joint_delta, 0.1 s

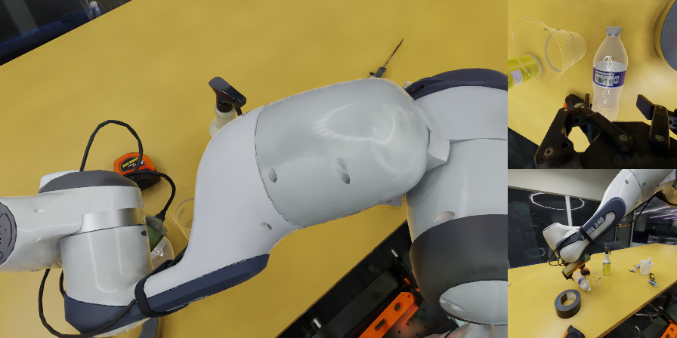R joints 27 22 17 -106 -36 119 49, 515 352 84, 24 -32 -92, -18 91 -37, 80. Camera 128 352 829, 41 -31 -86, -60 -80 0

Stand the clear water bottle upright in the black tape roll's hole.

R493505492479490532507499
